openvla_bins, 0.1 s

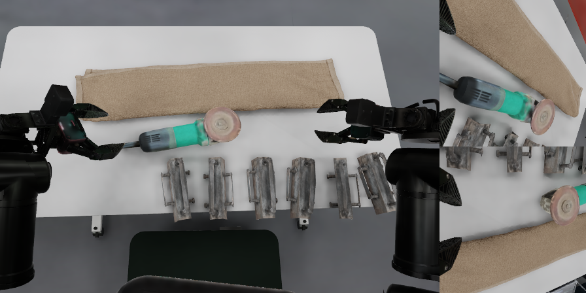R 257 -64 812, -53 -7 85, 14 -99 1, 45. L -254 -44 807, 62 -10 78, 54 78 -33, 95. Camera 858, 4 -31 -95

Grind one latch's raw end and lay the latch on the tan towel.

117 132 126 128 125 113 121 134 130 129 130 130 137 255
